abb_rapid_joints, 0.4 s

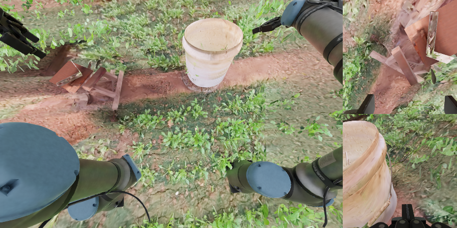R joints -108 -113 -86 -64 138 -57, 647 -471 284, 34 68 -65, 72 -63 -29, 0. L joints -58 -91 -76 -106 75 -87, 510 409 427, 10 -20 -97, 88 47 -1, 87. Camera 70 -10 775, 37 -1 -93, -11 -99 -3
T_ROB_R: MoveAbsJ [-107.8,-112.5,-85.9,-64.2,137.9,-56.8], vmax, fine, tool0;
T_ROB_R: g_MoveTo 0.5;
T_ROB_L: MoveAbsJ [-58.3,-90.5,-75.7,-106.0,75.4,-86.6], vmax, fine, tool0;
T_ROB_L: g_MoveTo 87.0;

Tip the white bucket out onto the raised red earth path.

T_ROB_R: MoveAbsJ [-114.8,-120.4,-102.2,-43.4,156.1,-79.0], vmax, fine, tool0;
T_ROB_R: g_MoveTo 0.0;
T_ROB_L: g_MoveTo 87.6;
